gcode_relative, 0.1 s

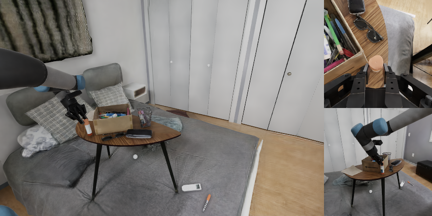R 647 194 113, -10 -54 -83, -99 17 0, 24. Camera -145 -395 572, 90 14 -41, 14 -99 -2

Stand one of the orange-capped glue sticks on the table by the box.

G91 G1 X0.0 Y0.0 Z-1.0 A0.0 B0.0 C0.0 S0.0
